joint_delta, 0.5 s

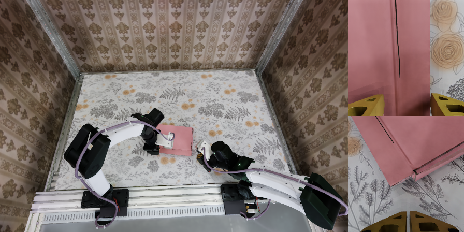R joints 46 50 9 -4 -4 -4, 163 -121 42, 43 56 -71, 78 -63 -2, 0. L joints -39 98 59 -44 15 60, 216 76 42, -8 -27 -96, -98 17 4, 35. Camera -146 25 935, 52 -3 -86, -5 -100 1

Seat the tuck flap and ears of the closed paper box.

R500500500499500500500 L501495497509488494501
